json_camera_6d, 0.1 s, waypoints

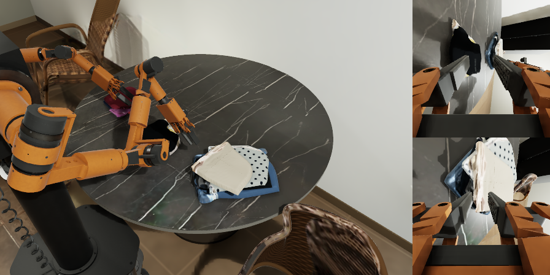R -51 12 1291, 53 74 41, 62 -1 -78, 29. L -337 -166 1481, 78 62 6, 41 -45 -80, 44. Camera 1053, 0 -74 -68
{"right": {"position": [-0.051, 0.012, 1.291], "rotation": [0.577, -0.670, 0.466, 0.623, -0.007, -0.782], "gripper": 0.029}, "left": {"position": [-0.337, -0.166, 1.481], "rotation": [0.468, -0.646, 0.603, 0.411, -0.445, -0.796], "gripper": 0.044}}

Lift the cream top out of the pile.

{"right": {"position": [-0.041, 0.031, 1.308], "rotation": [0.573, -0.672, 0.469, 0.627, -0.009, -0.779], "gripper": 0.031}, "left": {"position": [-0.337, -0.166, 1.480], "rotation": [0.475, -0.650, 0.593, 0.400, -0.441, -0.803], "gripper": 0.046}}
